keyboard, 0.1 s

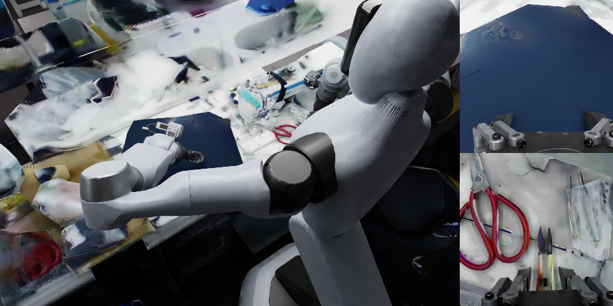R 308 1031 952, -13 99 10, 61 0 79, 35. L -139 1036 824, 21 79 58, 94 1 -35, 90. Camera 1046, 0 78 63, 100 0 0

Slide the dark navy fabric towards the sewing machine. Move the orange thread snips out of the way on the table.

R> d1 r5 s1 L> w1
